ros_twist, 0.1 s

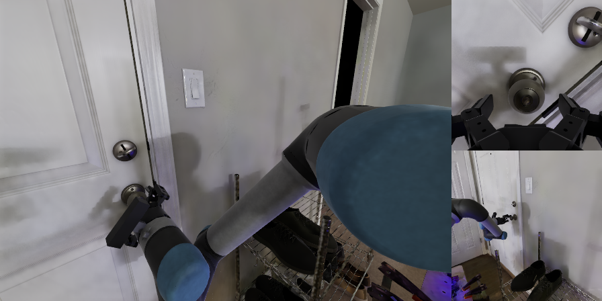R 648 513 205, 100 8 0, 6 -70 71, 85. Camera 154 553 466, 79 -55 -26, -58 -81 -4

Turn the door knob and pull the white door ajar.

twist: {linear: {x: 0.033, y: 0.006, z: -0.003}, angular: {x: 0.00, y: 0.00, z: 0.00}}
gripper: {position: 0.085}
